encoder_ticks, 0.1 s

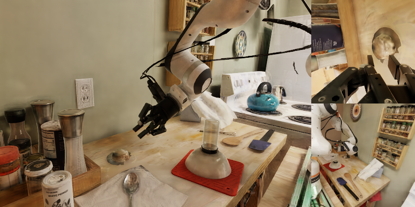R joints -113 -30 134 -131 118 121 128, 519 332 82, 27 79 -55, -18 -52 -83, 30. Camera 51 752 336, 66 -71 -23, -73 -69 3
761,1706,3573,557,3385,3430,3499,30

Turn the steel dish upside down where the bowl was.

793,1759,3546,526,3349,3461,3514,29
